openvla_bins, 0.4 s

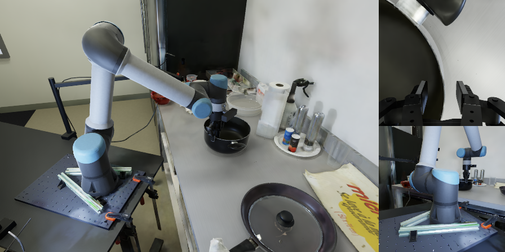R 127 49 1097, 1 84 54, -63 42 -65, 35. Camera 746, 0 -84 -54

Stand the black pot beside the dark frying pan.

128 128 128 129 128 128 1
